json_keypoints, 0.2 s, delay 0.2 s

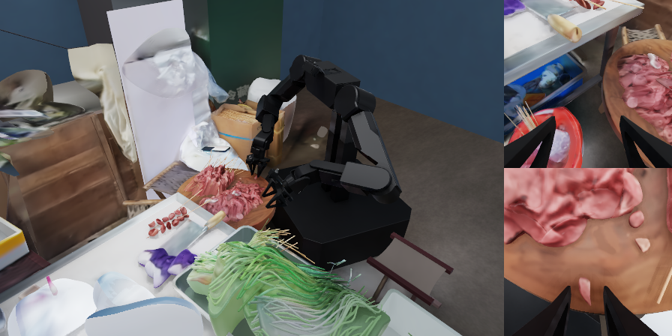R 286 -131 26, 25 19 -95, 61 -80 0, 33. L 391 265 190, 80 -15 -58, -19 -98 -1, 67. Camera 843 1303 1116, -29 -77 -56, -94 35 0
{"right": {"points": [255.9, -153.7, 140.2, 269.4, -110.0, 26.1, 301.7, -152.3, 26.1]}, "left": {"points": [294.7, 282.5, 259.2, 383.2, 222.2, 189.7, 399.4, 307.9, 190.6]}}

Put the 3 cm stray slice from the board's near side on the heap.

{"right": {"points": [254.2, -152.8, 136.1, 266.9, -108.6, 22.1, 299.7, -151.5, 21.9]}, "left": {"points": [294.7, 282.9, 259.1, 382.9, 221.9, 189.5, 399.4, 308.6, 190.4]}}
